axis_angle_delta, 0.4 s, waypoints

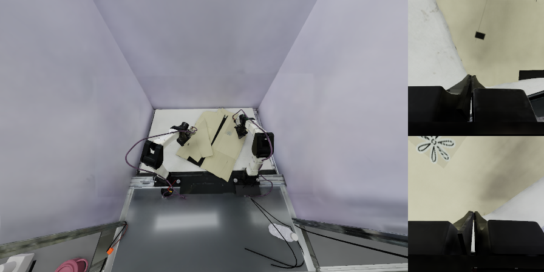R 360 -303 68, 20 1 -98, 26 -96 4, 0. L 291 201 73, 19 -6 -98, -67 -73 -9, 0. Camera -153 16 959, 51 0 -86, -1 -100 -1

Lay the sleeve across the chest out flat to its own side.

right position: -1.0 0.1 -2.2; rotation: -0.39 0.90 0.20 2.6
left position: -0.8 -0.1 -2.7; rotation: 0.10 0.92 -0.38 2.9
